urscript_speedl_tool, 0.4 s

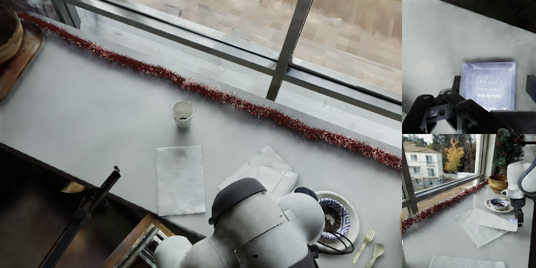R 297 1256 185, -3 97 -26, -100 -1 8, 79. Camera 1270, 1 89 45, 100 -1 0

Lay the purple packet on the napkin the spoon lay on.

speedl(in_tool([-0.002, -0.001, 0.000, 0.00, 0.00, 0.00]), a=5)
rq_move(23)
